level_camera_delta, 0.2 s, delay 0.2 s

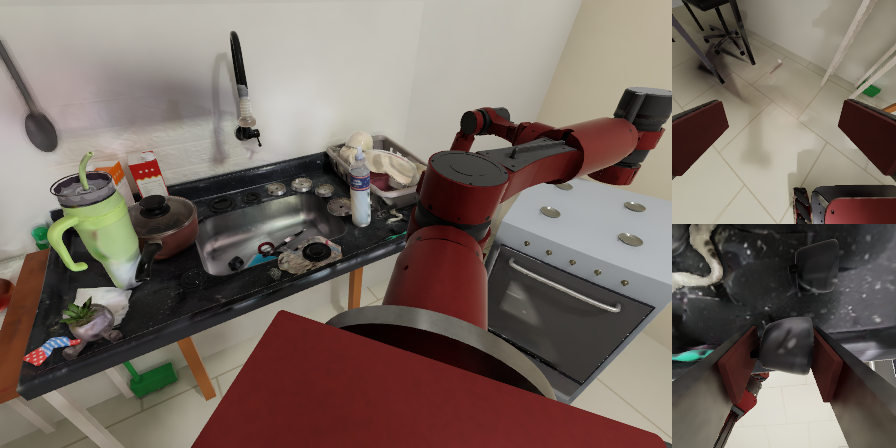R 308 549 815, -8 98 16, 91 1 40, 38. L -557 736 -292, -70 65 28, 36 -2 93, 92. Base. Head -69 37. Camera 606, 1 60 80, 100 -1 0

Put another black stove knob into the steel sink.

R436447461498487508463 L500500500 B500500500
